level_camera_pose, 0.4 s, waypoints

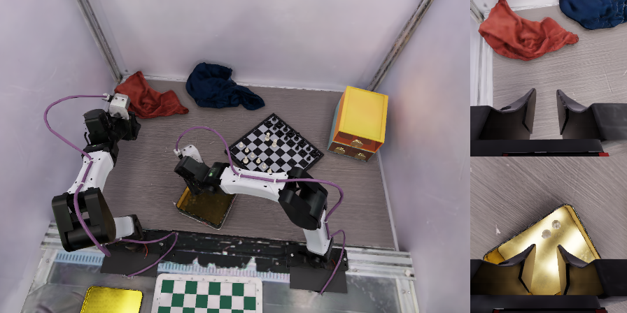R -115 915 407, -33 80 51, 83 -1 55, 34. L -348 826 598, 20 41 89, 97 0 -23, 32. Camera 991, 1 87 49, 100 -1 0
R471729352467580551583499555034 L413706399520541589597500477032

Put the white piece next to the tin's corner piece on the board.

R470736354468577555586499551034 L413706399521541589597501477032
